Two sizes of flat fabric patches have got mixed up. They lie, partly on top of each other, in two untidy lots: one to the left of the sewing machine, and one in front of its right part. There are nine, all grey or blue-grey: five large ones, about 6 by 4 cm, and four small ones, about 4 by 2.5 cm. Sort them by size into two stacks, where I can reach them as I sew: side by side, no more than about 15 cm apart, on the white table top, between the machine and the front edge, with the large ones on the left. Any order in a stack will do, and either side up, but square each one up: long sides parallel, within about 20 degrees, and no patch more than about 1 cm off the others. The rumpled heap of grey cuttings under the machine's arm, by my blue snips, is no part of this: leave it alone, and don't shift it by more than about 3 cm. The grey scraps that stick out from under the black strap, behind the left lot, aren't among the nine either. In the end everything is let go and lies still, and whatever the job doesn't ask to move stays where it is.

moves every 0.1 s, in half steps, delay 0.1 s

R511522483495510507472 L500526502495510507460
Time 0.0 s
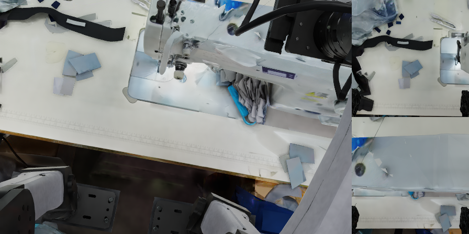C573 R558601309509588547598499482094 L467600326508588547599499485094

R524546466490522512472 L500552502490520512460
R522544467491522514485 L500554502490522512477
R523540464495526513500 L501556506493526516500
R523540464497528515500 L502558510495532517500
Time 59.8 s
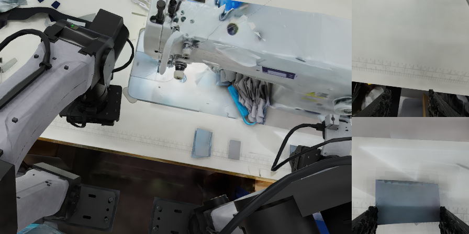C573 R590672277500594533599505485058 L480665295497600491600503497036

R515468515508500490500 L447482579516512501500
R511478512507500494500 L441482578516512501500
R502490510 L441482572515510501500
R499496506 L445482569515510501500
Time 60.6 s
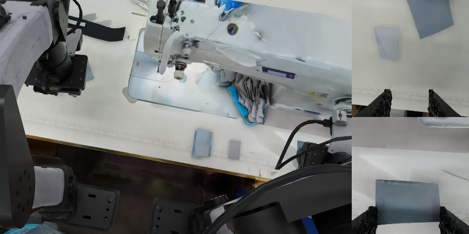C573 R592667279504593536599501486058 L465665308499600494600501497036

L473482545513508501500
L478488539513506501500
L481492537512504499500
L480498533512504499500
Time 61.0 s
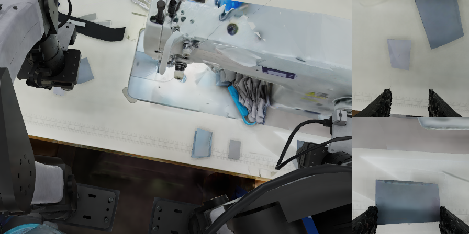C573 R592667279504593537599501486058 L462665311499600495600501496036

L482500532512504499500
L484502532512504499500
L487500527510502500500
L488498523510502500500
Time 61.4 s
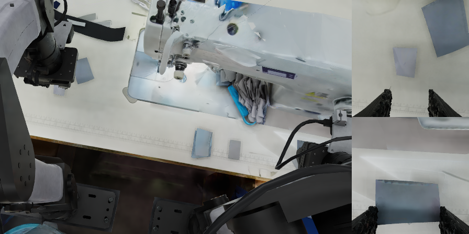C573 R592667279504593537599501486058 L460667313499600497600501496036

L490494519508502500500
L491494516508502500500
L491494514508502500500
L491494514506502501500
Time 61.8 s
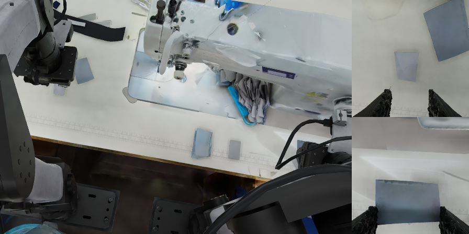C573 R592667279504593537599501485058 L460667314499600498600501496036

L492494512506502501500
L496494509
L498494509
L499494506
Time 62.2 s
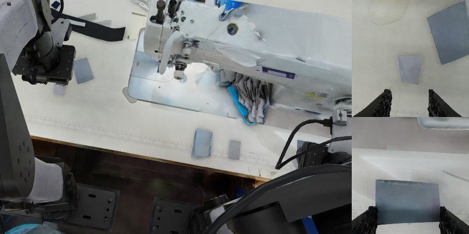C573 R592667279504593537599501485058 L459667315499600499600501495036

L499494506
L499494504
L499494504
L499494504
L501494504
L501494504
L499494504
L501494504
L501494504
L500496502
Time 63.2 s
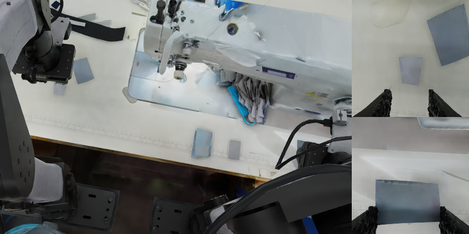C573 R592667279504593537599501485058 L459667315499600500600501495036

hold
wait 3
R475502499496484499500
R451502500495470497500
R433502500493456495500
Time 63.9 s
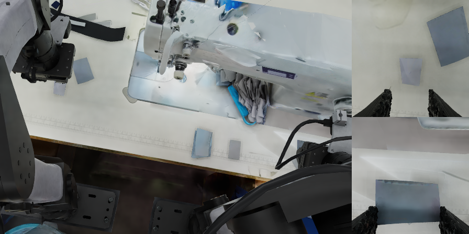C573 R591667279504593537599501487058 L459667316499600501600501495037

R422502500489446496500
R425500502489442496500
R424504500487442497500
R420506498485442497500
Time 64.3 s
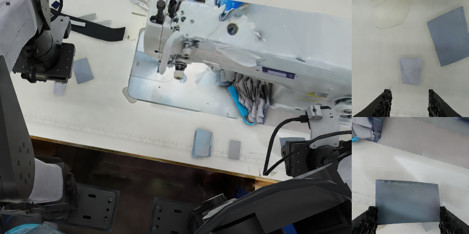C573 R582667281498593535599498510058 L459667316499600501600501495037

R420506498485442497500
R422506496487442499500
R423506492490442500500
R424506487490442500500
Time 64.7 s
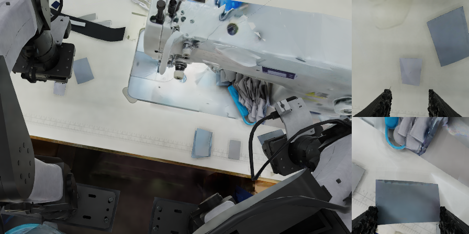C573 R572667284491595531593497538058 L459667316499600501600501495037

R421506486490442500500
R423506485492442502500 L502522498
R423506485492442502500 L502544498500496498500
R425508485495442503500 L501556496
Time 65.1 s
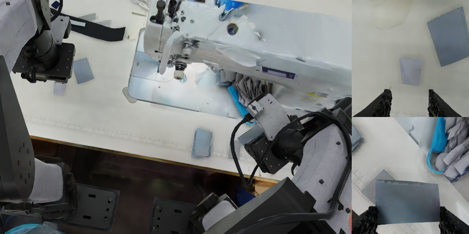C573 R562668286483595526579497562058 L459667316499600501600501495037

R425508485495442503500 L502562491
R427508483497442505500 L502554491494498499500
R425508483499442506500 L502546491494498499500
R425510483502444508500 L502538491494498499500
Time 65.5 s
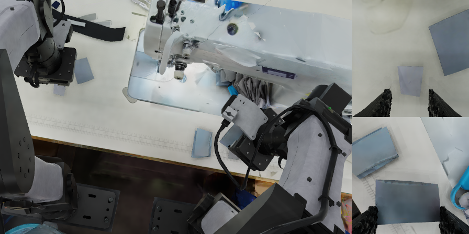C573 R552669287477595520559497581058 L459671316499600503600502495037

R428510487502446510500 L501534487494498499500
R444506487502458508500 L503534483491498498500
R452506488502460510500 L502534481491498498500
R456508487502462510500 L502534481489498498500
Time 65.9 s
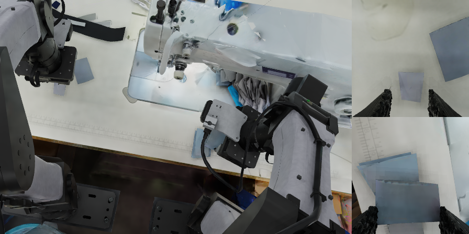C573 R545670287472595516538496592058 L459671317498600504600502495037

R456512487500462510500 L502534481489498498500
R464510485500472508500 L503528485491498498500
R472514485498480509500 L502516491
R479516488499484506500 L502508498
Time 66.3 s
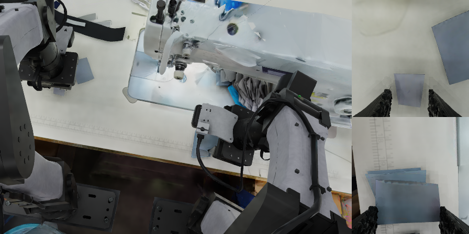C573 R541671287468594513525495597058 L459675315499600500600501495037

R481520490499486506500 L500506500
R482522492499486506500 L502508498
R484522491501486506500 L502508498
R484516493501488504500 L502506498
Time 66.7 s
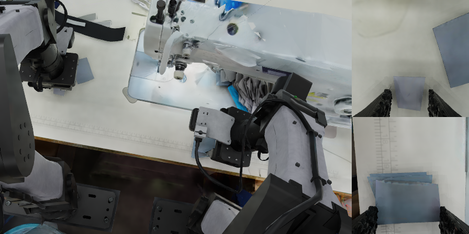C573 R540673286466593511522496598058 L459676315499600501600501496037

R486510493501490504500 L500504498
R486506493501492504500
R488506490499492504500 L502502498
R486506491499492504500 L502502498
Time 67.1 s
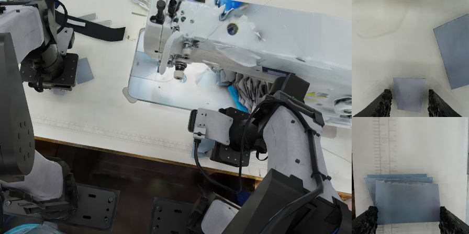C573 R540674287466593512520495598058 L459677315499600501600501496037

R486504491497492505500 L502502498
R488504490497494505500 L500502498
R492502493 L502502498
R494502493
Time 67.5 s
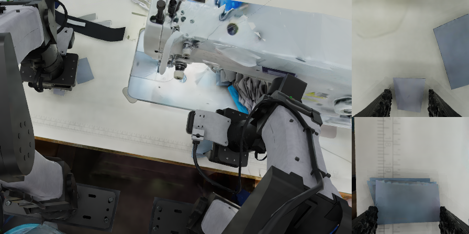C573 R538675286465593511517495598058 L459677315499600501600501496037

R497500495
R497500495
R499500496
R499500496 L502502498
R499500496 L502502498
L502502498
L502502498
L502502498
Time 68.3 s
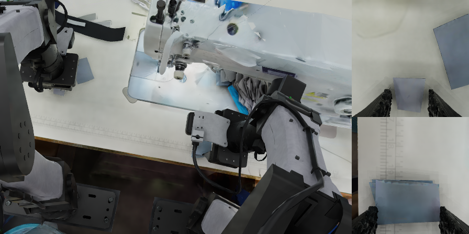C573 R538675286464593510517496599058 L459677315499600501600501496037

L500502498
hold
hold
hold
